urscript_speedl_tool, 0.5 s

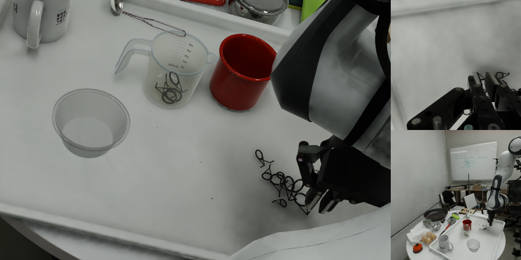R 346 654 446, -1 100 0, -97 -1 24, 13. Camera 705, 21 76 61, 97 -26 0

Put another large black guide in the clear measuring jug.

speedl(in_tool([0.000, 0.000, 0.022, 0.00, 0.00, 0.00]), a=5)
rq_move(217)
